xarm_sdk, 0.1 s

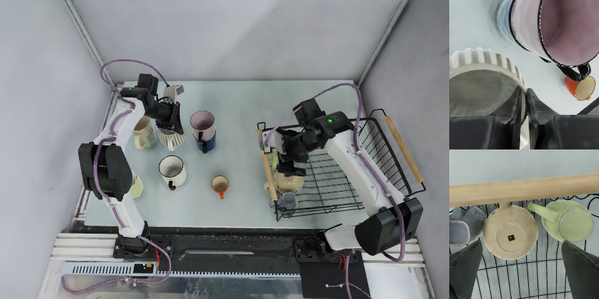R 235 -159 203, 7 51 -86, 99 7 12, 84. L 382 194 155, 26 -53 -81, -40 -82 40, 4. Camera -174 -3 966, 51 4 -86, 2 -100 -3
right.set_servo_cartesian([234.6, -159.0, 203.3, 172.1, -30.2, 98.1])
right.set_gripper_position(842)
left.set_servo_cartesian([382.3, 193.8, 155.4, 153.4, -25.4, -13.9])
left.set_gripper_position(43)

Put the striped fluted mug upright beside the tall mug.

right.set_servo_cartesian([223.5, -168.5, 183.0, 178.2, -27.8, 95.2])
right.set_gripper_position(850)
left.set_servo_cartesian([398.0, 198.8, 134.4, 156.1, -28.2, -16.5])
left.set_gripper_position(0)
